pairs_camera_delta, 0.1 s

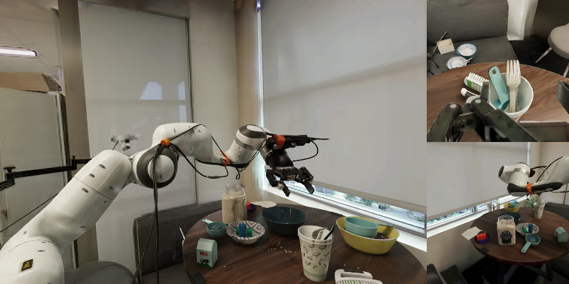R 264 154 628, 18 55 -81, -98 4 -19, 78. Camera 416, -4 -100 -5

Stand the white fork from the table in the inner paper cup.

position x=+0 y=-3 z=+8 rotation rx=-2.0 ry=+0.6 rz=+1.0 grip=+11
